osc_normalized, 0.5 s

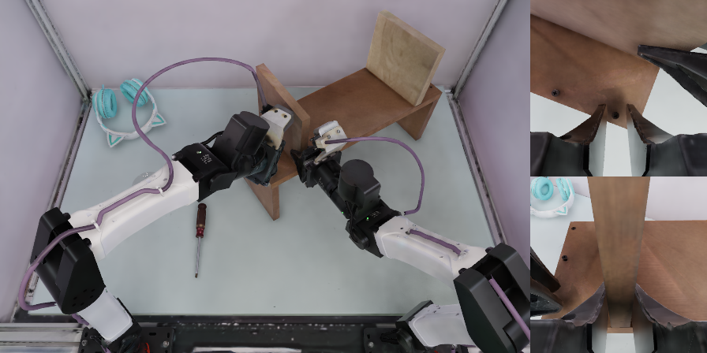R 355 -69 228, 85 53 -2, 53 -85 1, 19. L 328 -6 210, 62 -46 -64, -59 -81 0, 19. Camera -174 -18 949, 54 2 -84, 1 -100 -2

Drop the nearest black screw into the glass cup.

[0.000, 0.000, 0.000, 0.000, 0.000, 0.000, 1.00, 0.000, 0.003, 0.000, 0.000, 0.001, 0.003, 0.57]
